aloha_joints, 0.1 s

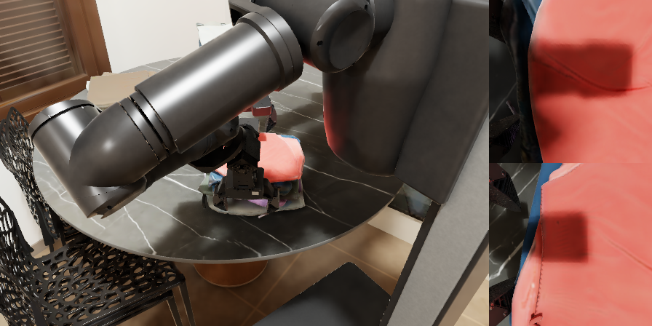R joints -80 -17 108 -91 20 17 71, 437 0 51, 15 -7 -99, 42 91 0, 92. L joints -7 72 -50 -140 83 51 43, 195 181 23, 23 -21 -95, -64 -77 1, 92. Camera -321 549 655, 65 -46 -60, -57 -82 0
[-0.129, 1.252, -0.872, -2.452, 1.455, 0.882, 0.746, 1.00, -1.390, -0.288, 1.884, -1.591, 0.345, 0.302, 1.235, 0.99]

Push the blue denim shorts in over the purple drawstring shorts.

[-0.137, 1.249, -0.865, -2.449, 1.449, 0.875, 0.743, 1.00, -1.380, -0.279, 1.884, -1.595, 0.336, 0.283, 1.233, 1.00]
